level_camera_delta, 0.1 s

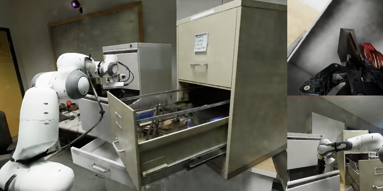R -210 319 1114, 0 99 17, -100 0 2, 14. Camera 589, -1 24 97, 100 5 0

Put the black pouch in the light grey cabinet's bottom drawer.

R503537508500500500487
